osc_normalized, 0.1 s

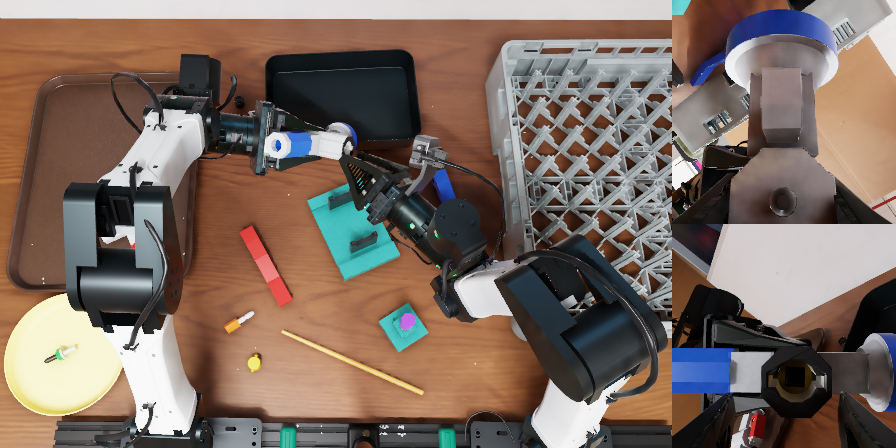R 384 17 166, 71 70 1, 46 -46 -76, 48. L 425 77 149, 6 -95 -31, 82 -13 56, 36. Camera 29 38 898, 34 1 -94, 1 -100 0

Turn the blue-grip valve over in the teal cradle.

[0.018, -0.098, 0.010, -0.008, 0.023, -0.045, -0.06, -0.004, -0.013, 0.044, 0.042, -0.020, 0.002, 1.00]
